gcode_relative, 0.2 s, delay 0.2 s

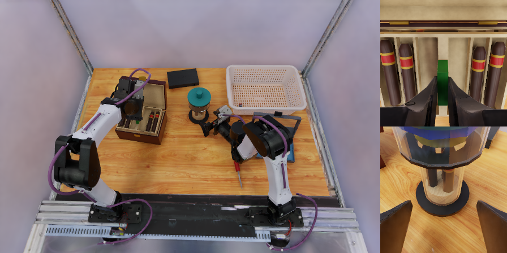R 417 -53 57, 77 64 -2, 64 -77 0, 84. L 386 247 118, 56 -9 -82, -16 -99 0, 12. Camera -167 0 976, 50 3 -86, 2 -100 -2

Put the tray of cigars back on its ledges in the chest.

T1 G91 G1 X0.0 Y0.0 Z0.0 A0.0 B0.0 C0.0 S84.8
T2 G91 G1 X1.8 Y-0.3 Z-4.8 A0.5 B2.3 C0.0 S0.0
